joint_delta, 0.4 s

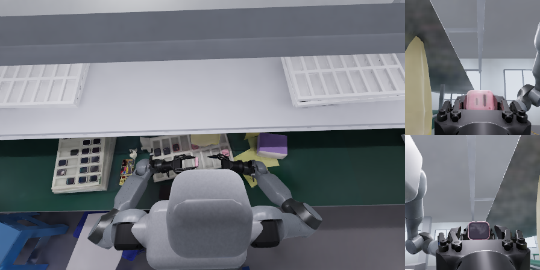R joints -62 44 -6 85 72 37 -82, 299 -52 281, 0 89 45, 100 0 0, 66. L joints 64 -53 -7 -96 -49 -20 71, 303 15 294, 1 -94 33, -100 -1 1, 50. Camera 6 -33 1343, 39 1 -92, -2 -100 -2

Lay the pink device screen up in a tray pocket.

R500500500500500500500499 L492478516505469475511489
